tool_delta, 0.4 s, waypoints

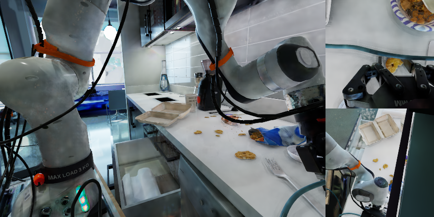R 374 256 302, 12 90 -41, -96 1 -27, 53. Camera 269, -1 22 98, 100 4 0

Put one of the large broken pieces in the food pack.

R500504498500499499488
